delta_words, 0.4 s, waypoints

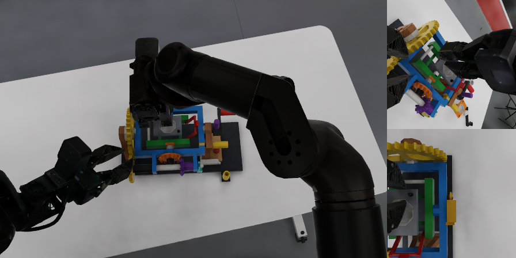R -90 902 364, 0 100 7, 100 -1 5, 18. L -158 871 274, 53 64 56, 72 0 -69, 27. Camera 1099, 0 93 37, 100 0 0

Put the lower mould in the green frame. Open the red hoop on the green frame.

R down 12 away 1 tipaway 0 close 16 L right 0 tipaway 0 open 2
